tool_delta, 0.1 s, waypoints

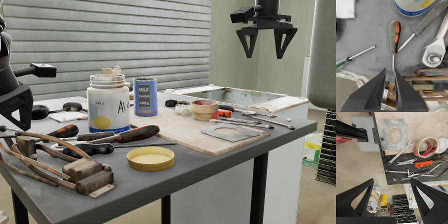R 244 18 758, 0 100 -1, -57 1 82, 89. L -317 166 616, 13 92 37, 74 16 -65, 20. Camera 221, 0 22 98, 100 0 0

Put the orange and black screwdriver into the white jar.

R501498501500500500499 L505506529494497498501
